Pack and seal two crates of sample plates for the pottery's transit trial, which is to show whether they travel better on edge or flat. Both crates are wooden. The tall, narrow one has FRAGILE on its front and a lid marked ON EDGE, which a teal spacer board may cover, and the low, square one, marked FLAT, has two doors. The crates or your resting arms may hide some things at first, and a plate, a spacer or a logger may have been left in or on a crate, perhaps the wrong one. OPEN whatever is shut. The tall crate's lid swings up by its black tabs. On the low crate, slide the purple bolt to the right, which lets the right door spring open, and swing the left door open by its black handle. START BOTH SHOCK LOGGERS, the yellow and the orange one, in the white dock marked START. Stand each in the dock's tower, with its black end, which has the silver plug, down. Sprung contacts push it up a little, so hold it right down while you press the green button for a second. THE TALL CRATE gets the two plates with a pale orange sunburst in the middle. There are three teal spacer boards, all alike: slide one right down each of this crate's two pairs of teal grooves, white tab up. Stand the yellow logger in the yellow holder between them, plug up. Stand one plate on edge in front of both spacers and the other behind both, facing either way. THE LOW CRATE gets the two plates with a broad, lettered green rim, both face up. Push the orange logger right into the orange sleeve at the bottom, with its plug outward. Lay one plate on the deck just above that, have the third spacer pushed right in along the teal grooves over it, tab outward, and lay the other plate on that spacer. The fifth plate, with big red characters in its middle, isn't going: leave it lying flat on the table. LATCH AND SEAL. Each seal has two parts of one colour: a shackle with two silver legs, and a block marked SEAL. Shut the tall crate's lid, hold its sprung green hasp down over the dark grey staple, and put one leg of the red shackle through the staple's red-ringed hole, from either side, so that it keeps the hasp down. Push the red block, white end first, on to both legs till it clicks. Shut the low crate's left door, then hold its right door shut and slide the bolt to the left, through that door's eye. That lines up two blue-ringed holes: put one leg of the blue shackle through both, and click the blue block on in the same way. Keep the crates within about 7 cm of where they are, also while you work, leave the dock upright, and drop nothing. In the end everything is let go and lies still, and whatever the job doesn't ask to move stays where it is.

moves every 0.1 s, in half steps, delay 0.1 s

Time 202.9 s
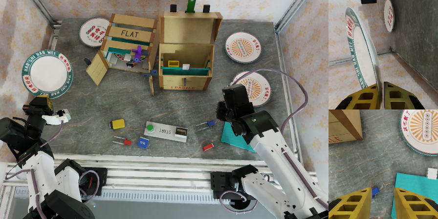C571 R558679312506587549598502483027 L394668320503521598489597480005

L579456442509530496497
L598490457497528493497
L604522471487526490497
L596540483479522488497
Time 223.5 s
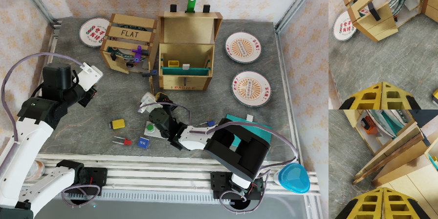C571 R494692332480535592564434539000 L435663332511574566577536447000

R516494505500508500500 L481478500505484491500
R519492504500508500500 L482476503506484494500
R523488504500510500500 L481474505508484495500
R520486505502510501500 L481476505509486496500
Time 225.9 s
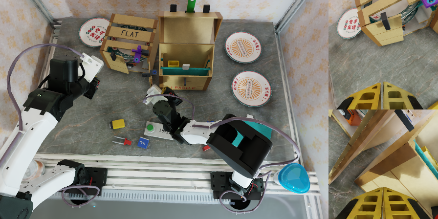C571 R501692339490535593567434532000 L438661339507573568587529459007

R486534527499494497500 L554498542498484485500
R470526515498494499500 L554508535491484488515
R451526501498494499500 L558512535487482487515
R443530494498494496500 L571516541483484490509
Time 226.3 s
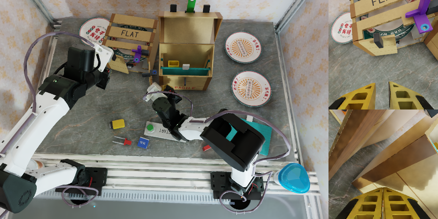C571 R501695343492536593567433532000 L447660347507574567591522466020

R442536488494496494500 L572526536480484490509
R445542483492496490500 L567528533479482492509
R449540488492498490500 L568526534481482493505
R465540488493498491500 L547522519484486495500
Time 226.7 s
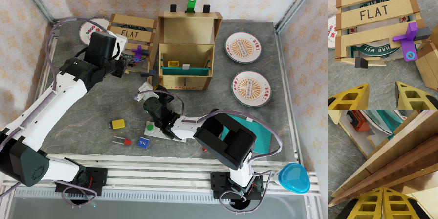C571 R492694343490535593567434533000 L459661356508577564595514471032

R463540492493498491500 L547526519483488497500
R458540496495498490500 L549528523482488499500
R446540500495498490500 L567528536483488497500
R458538496495498492500 L551532517486492501500
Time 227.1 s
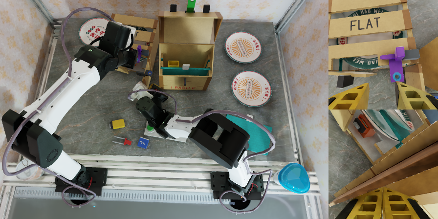C571 R486695344490536593566433533000 L468661363509578562597508476032

R452540502495496492500 L546532513486492501500
R444540511493496491500 L546526521487492502500
R437542532495496490500 L540522519489494503500
R442542547493494489500 L524528503490498505500
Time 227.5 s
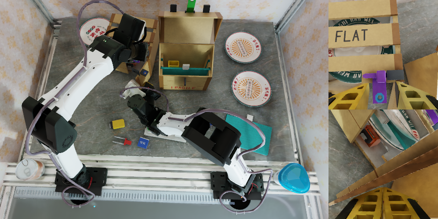C571 R479694347489536593566433533000 L477661370510578561598504480032

R449544553493494489500 L504534481486498508500
R451546554491492488500 L499530483488498509500
R460548562490490489500 L500528484489500507500
R469548563492490490500 L501526487490500508500
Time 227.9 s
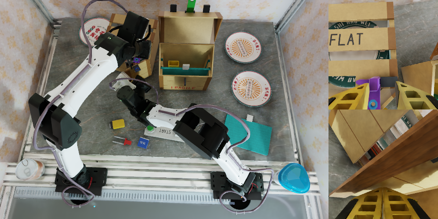C571 R470694355490536593566433533000 L478662370509579561598503481032

R478548545492488490500 L502524489491502507500
R485548540493490491500 L502518492494502506500
R490546536493492491500 L501510494
R491546539494492494500
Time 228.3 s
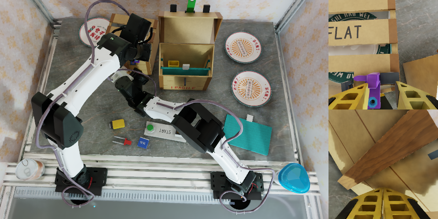C571 R468694363490536593566433534000 L478665369507582558598505481032

R493546531494492494500
R482532517498490499500 L498480499503502495500
R473516510503490502500 L497462498503502490500
R476516509503492502500 L497462498503502490500
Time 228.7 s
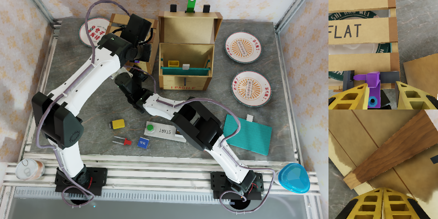C571 R467694366489537592566433534000 L478665369506582557598506481032

R478518510503492502500 L497464498503502490500
R478518510503492502500 L498468499505502491500
R480520509503492502500 L498470499505502491500
R480520509503492502500 L498470499505502491500
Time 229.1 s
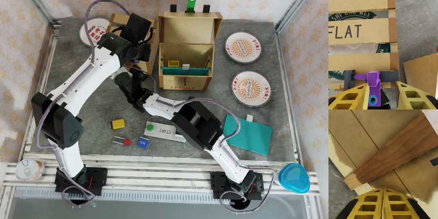C571 R467694366488536592566433535000 L478665369506582557598506481032

R480520509502492504500 L498470499505502491500
R483518509502494504500 L499470497505502491500
R491514507 L499470497505502491500
R497510505 L499474497506502494500
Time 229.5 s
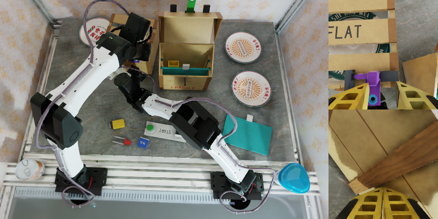C571 R464695366485535592565433536000 L478663368508582557598504480032

R502506504 L497488501
R502506504 L495504504
R502506504 L496516507
R502506504 L494518506
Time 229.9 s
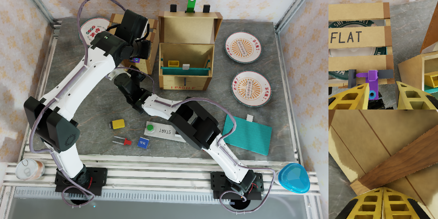C571 R464695366485535592565433536000 L479659368512580559598501479032

R502506504 L495516504
R502506504 L498516503
R502506504 L501512503
R502506504 L501510503
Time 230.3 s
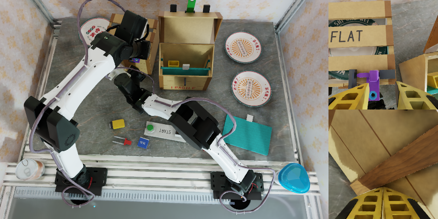C571 R464695366485535592565433536000 L478659368512580559598501480032

R502506504 L501510503
R502506504 L501510503
R502506504 L499510502
R502506504 L499510502
R502506504 L499510502
R502506504 L499510502
R502506504 L500508500
R502506504 L500504500
R502506504
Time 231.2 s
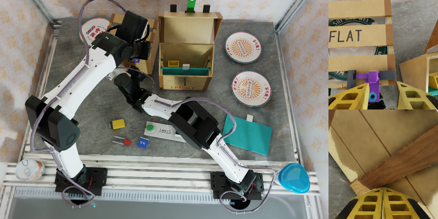C571 R464695366485535592565433536000 L478660368511580559598501479032

R502506504
R502506504
R502506504 L498510508
R502506504 L495518516501502498500
R502506504 L494524522
R502506504 L494524522502502497500
R502506504 L499516521503504495500
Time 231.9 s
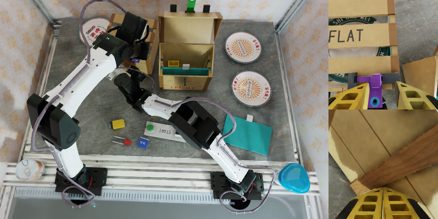C571 R464695366485535592565433536000 L477664370510580559598503480032

R502506504 L504512516504504493500
R502506504 L509506512502506492500
R502506504 L503504511501502494500
R502506504 L496504507500498496500
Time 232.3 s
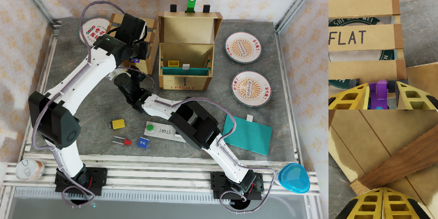C571 R464695366485535592565433536000 L476666372510579560598503480032

R502506504 L495504504
R502506504 L497504501
R502506504
R502506504
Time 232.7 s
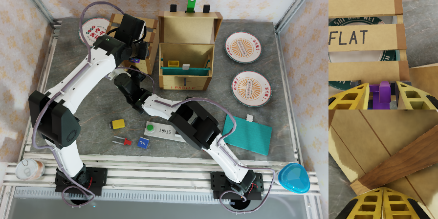C571 R464695366485535592565433536000 L475667373509579560598503481032

R502506504 L503496502
R502506504 L502496501
R502506504 L502498501
R502506504 L503498499
R502506504 L504498498
R502506504 L504496498
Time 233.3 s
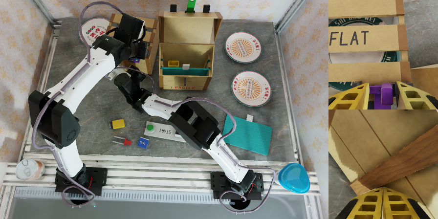C571 R464695366485535592565433536000 L475667373510579560598502481032

R502506504 L503496499
R502506504 L501496498
R502506504 L501496498
R502506504
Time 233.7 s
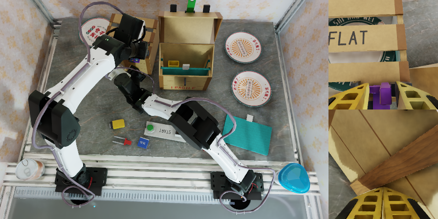C571 R464695366485535592565433536000 L475667373511579560598501481032

R502506504 L500496500
R502506504
R502506504
R502506504
R502506504
R502506504
R502506504
R502506504
R502506504
R502506504
R502506504
R502506504
R502506504 L500496500502500501468
R502506504 L500496500502500501468
R502506504 L500496500502500501487
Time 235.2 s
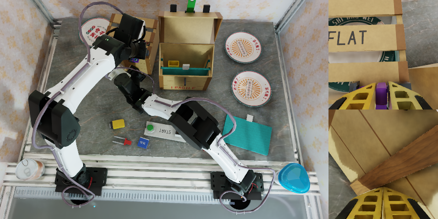C571 R464695366485535592565433536000 L475667373511579560598501481013

R502506504 L500498500502500501490
R502506504 L500498500502500501490
R502506504 L500498500502500501490
R502506504 L491480499505500499490
R502506504 L482460499508500498490
R502506504 L477462500508500498490
R502506504 L471462501508500498490
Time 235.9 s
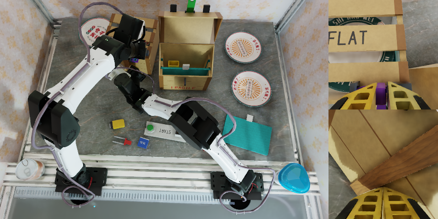C571 R464695366485535592565433536000 L475667373511579560598501481012

R504506505 L471470501505500499490
R502506504 L476474502
R502506504 L481480500
R502506504 L483486501503500499490
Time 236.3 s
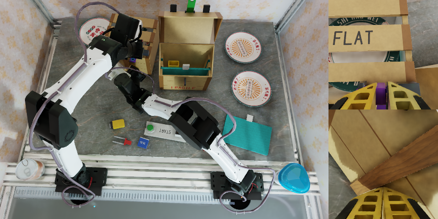C571 R464695366485535592565433536000 L472667374511579561598501481012

R502506504 L483490501
R502506504 L483494501500500500490
R502506504 L483494501
R502506504 L483494501
R502506504 L483494501
R502506504 L483494501
R502506504 L483494501
R502506504 L485494502
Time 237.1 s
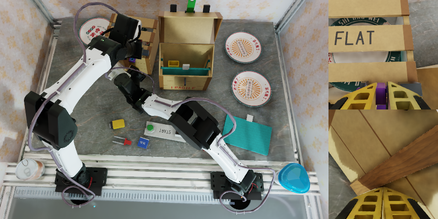C571 R464695366485535592565433536000 L472667374511579561598501481012

R502506504 L483494501
R502506504 L483494501
R502506504 L483494501
R511488481501504503500 L483494501
R520470459503508507500 L483494501
R525462450503510507500 L483494501
R542460430497514505500 L483494501
R547446421492518509500 L483494501
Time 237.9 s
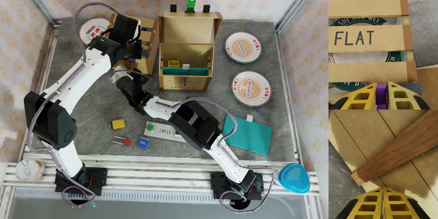C571 R467698364487537592565433536000 L472667374512578561598500481012

R555446409488522509500 L485494502
R549458427489520507500 L483494501
R565482427482522503500 L494500499499498502520
R583500424477526500500 L506506494497498501520
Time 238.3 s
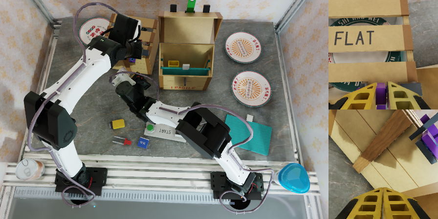C571 R470691355489538592572440534000 L472667374512578561598500481013

R600508415471530499500 L519512492497498498516
R580498429478524498500 L522516487
R577490430479522499500 L514490476497498501500
R578494428477522500500 L504462465502498501500
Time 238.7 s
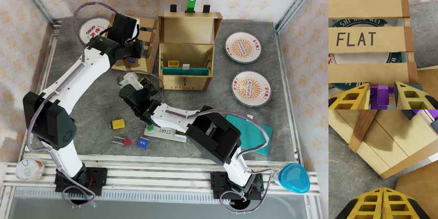C571 R479692348495548588577446533000 L471667374512578561598499481030

R588498420472522500500 L497436454504498500500
R577496427476518497500 L499434455
R587498429475522499514 L512446453508506498500
R599504429471524501508 L523470453508516498500
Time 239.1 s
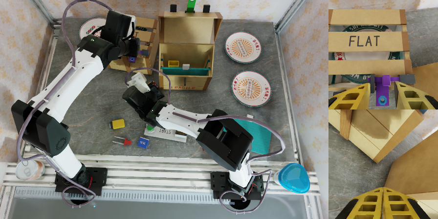C571 R487690342501555583583454530003 L469655370513574566598498482030

R608508429469526500505 L532486451508522498500
R612506423466526503504 L541482455516530493500
R617506421463528503507 L548472454523536488500
R610508426464524502500 L550470460524536487500
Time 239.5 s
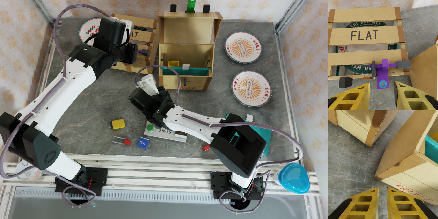C571 R497689336505565576589463526013 L468656362518572566597499474030

R610512422464524502511 L552462464528538484500
R615516417461524502511 L554460465531542484500
R607518419463522499506 L549468469527538486500
R610516422461522500509 L549464464527540486500
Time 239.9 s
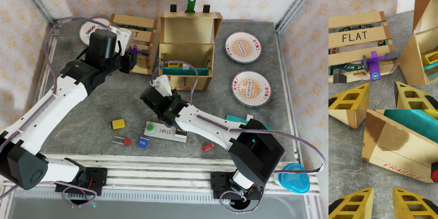C571 R507689331507574567593471521024 L470653355531565570592497462030

R612516418460522501509 L550460463531542484500
R607520419462520498500 L546466462527538486500
R611520417459520499508 L544462461528540484500
R609520416457520502508 L544458461531542484500
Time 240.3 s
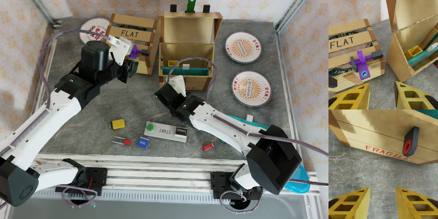C571 R518689327508582557597480515034 L472651349545556570585497447030

R602522419459518499500 L541466464527536486500
R606520417456518499510 L535478458521536489500
R606522412453514500510 L531488453518534490500
R599522413457512498506 L526494457512530491500
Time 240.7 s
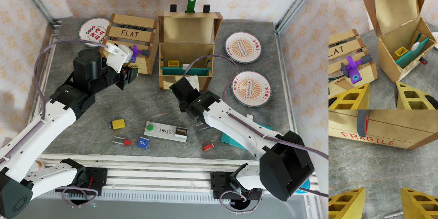C571 R529690324508589545599488507047 L474649342557547567576499436030

R602522412456510499500 L504498454503520495500
R599522410452510502500 L486496454497510498500
R592520413455508501500 L481500458495504501500
R590520416452508502500 L462508458485496505500
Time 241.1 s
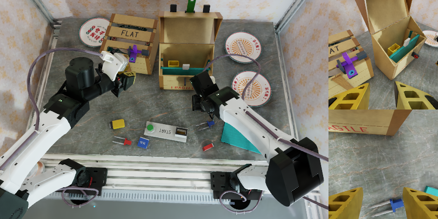C571 R542691322506594533600494498050 L471649336562544565573499432030

R584520418451506503500 L449516460478488510500
R580518422451506503500 L442522465472482511500
R583516424451506503500 L436520464471478513500
R579516424449506507500 L430516465471474513500
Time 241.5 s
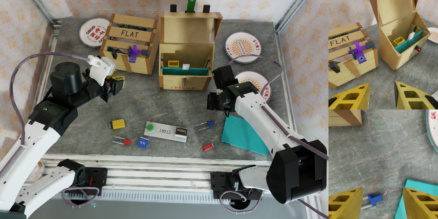C571 R556693320505598520599497490050 L462648331555549567578498437030

R573514425451504508500 L430506469474472512500
R574512423448506509500 L429490471478470510500
R572508419447506510500 L427480475479470511500
R568506422448506513500 L430480477480470509500
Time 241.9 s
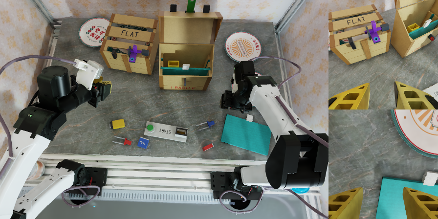C571 R570695319502600507598499482050 L450649327542559569586498450030

R566506421448508513500 L444482480483476509500
R554504423449508516500 L459490482487484506500
R543502425451506515500 L471492487490488505500
R528498426456504515500 L478488489492492505500
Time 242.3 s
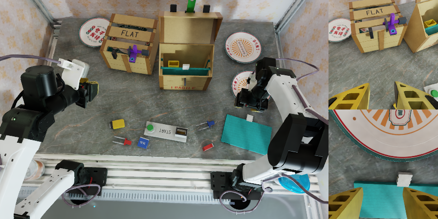C571 R585698318499600494596500473050 L440647325530565570592499461030

R513494431461502514500 L495490497496498502500
R503492437467500513500 L503492502
R496492441469500512500 L510498503497502501500
R493492442470500510500 L511500504
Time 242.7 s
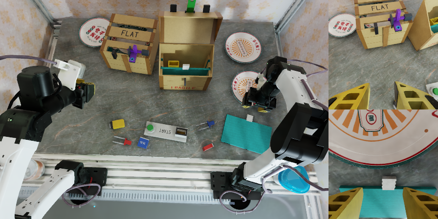C571 R592699319496599489595500470050 L438648325528566570593499464030

R490492443470500510500 L512502507496504500500
R490492443472500511500 L514504508496504500500
R490490443473500510500 L515506509497506498500
R490490443473500510500 L517510510495506497500
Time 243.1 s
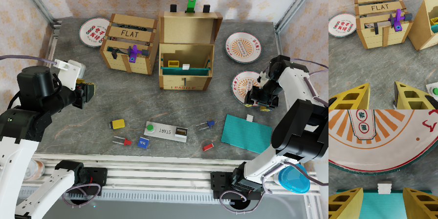C571 R595700320496599489595500469050 L438648325527566570593499464030

R485490440473500510500 L517510510495506497500
R480490439470500510500 L517510510495506497500
R478490435470498510500 L517508510497506498500
R475490436470498510500 L516506508497506498500
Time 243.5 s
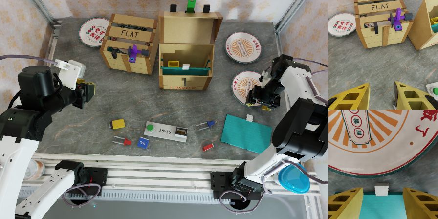C571 R596700321496599489595500469050 L438648325528567569593499464030

R475490433472498509500 L515504507497506498500
R475490433473500510500 L511498504
R477490437473500510500 L510494503
R478490443476500509500 L506490501
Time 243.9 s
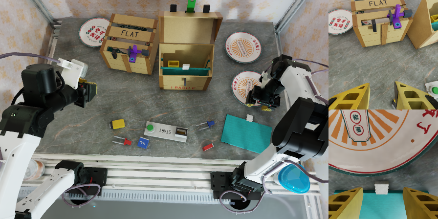C571 R596700320495599486595500469050 L438650326529569567593497463030

R480492448479500508500 L504488500
R484492457483500506500 L503490502
R487494467488500504500 L502490501
R491496476492500502500 L502492501
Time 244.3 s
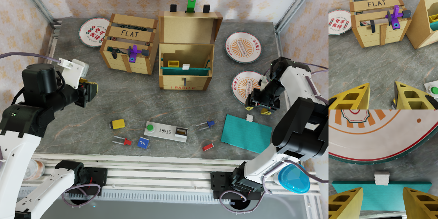C571 R594699315492597478595501469050 L439650326530568567592497462030

R496496488 L500494500
R499494497
R501494503
R501494505
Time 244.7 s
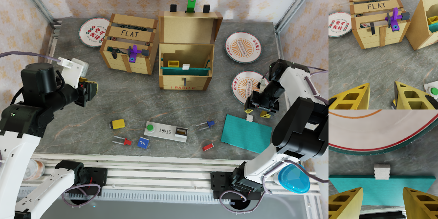C571 R593699313491597475595501469050 L439649326530568567592497462030

R501494505
R501496503
R501498503
hold
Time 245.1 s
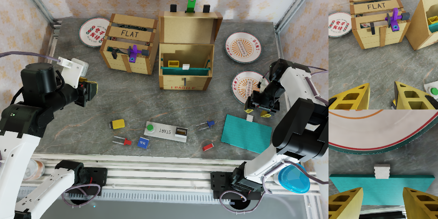C571 R593699313492597476595501469050 L439649326530568567592497462030

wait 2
R495520504
R492536505503502499500
R490548505504504498500
R493544515507504497500
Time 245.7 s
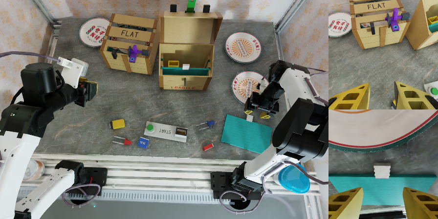C571 R593700311491596475595501469050 L439649326530568567592497462030

R497540521509502496500
R499538521509502496500
R499540513505502499500
R497538512
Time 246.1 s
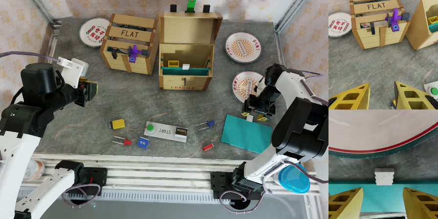C571 R592704311492597476595500468050 L439649326530568567592497462030

R499536513
R502532508503500499500
R505530503499500502500
R505526503
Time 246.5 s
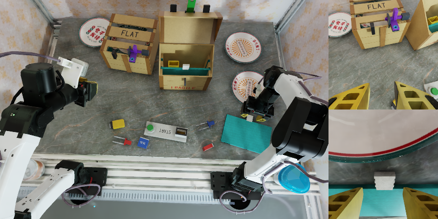C571 R591706310492597477595500468050 L439649326530568567592497462030

R504526505
R502526504
R502526504
R503524507
R503524507
R503522507
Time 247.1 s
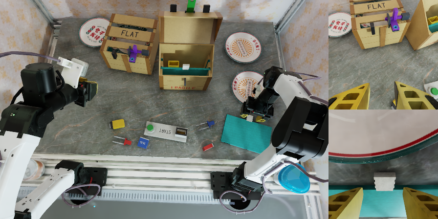C571 R591707310492597476595500468050 L439649326530568567592497462030

R502516504
R502508504
hold
hold
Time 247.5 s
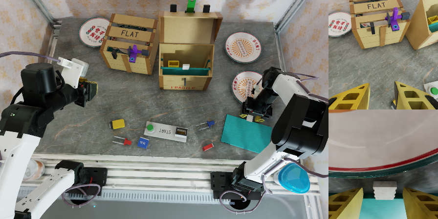C571 R592710311492597476595500469050 L439649326530568567592497462030

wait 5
R500502500500498500500
R500506500
R500506500498498499460
R500506500498498499460
R500504500500498500469
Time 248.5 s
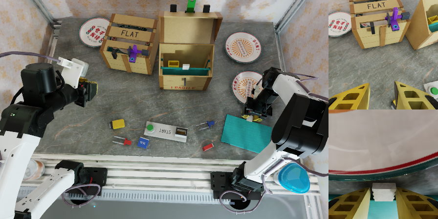C571 R592710311492597476595500469028 L439649326530568567592497462030

R500504500500498500476
R500504500500498500476
R500504500498498499476
R502458501503502499490
R504414500505504499490
R485384514517502499490
